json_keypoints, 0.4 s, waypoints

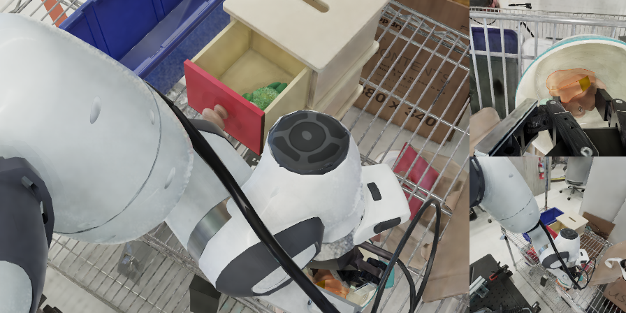R 603 -119 21, 10 -14 -99, -12 98 -15, 43. Camera 275 -207 910, 39 28 -88, 59 -81 0
{"arm": {"points": [591.0, -102.3, 139.6, 606.4, -149.4, 25.9, 598.9, -87.9, 16.7]}}

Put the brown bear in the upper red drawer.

{"arm": {"points": [593.1, -102.7, 139.7, 606.1, -128.3, 22.7, 603.6, -108.5, 19.9]}}
